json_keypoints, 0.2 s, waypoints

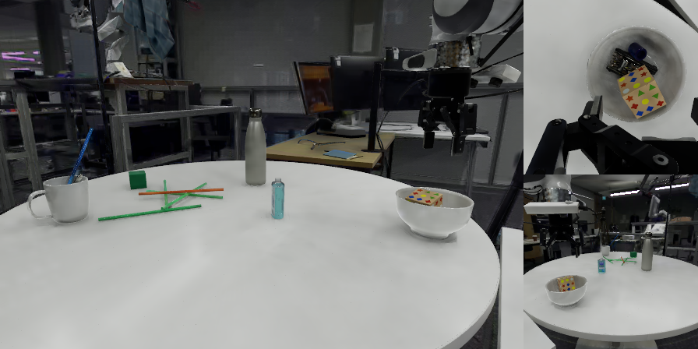R 292 -169 180, -1 -2 -100, -68 73 -1, 88. Camera 198 598 302, 57 -78 -24, -81 -59 0
{"arm": {"points": [293.4, -166.7, 299.5, 329.0, -208.0, 179.8, 255.9, -129.0, 179.2]}}

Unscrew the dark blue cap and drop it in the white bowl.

{"arm": {"points": [295.4, -164.4, 302.9, 331.7, -204.1, 183.0, 259.2, -124.8, 182.9]}}
